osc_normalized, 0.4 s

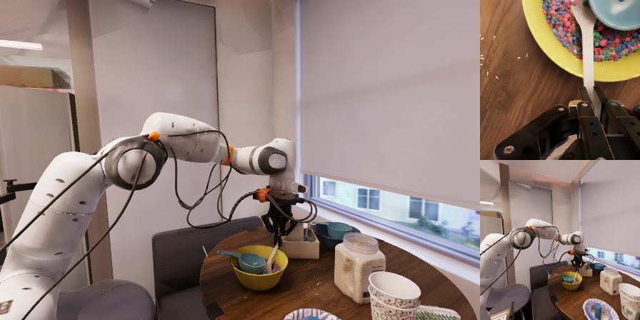R 638 68 82, -14 -9 -99, -54 84 0, 10. Camera 203 -564 437, 42 90 -10, 90 -43 -2

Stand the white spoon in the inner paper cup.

[0.114, 0.075, 0.185, -0.003, -0.003, 0.127, 1.00]
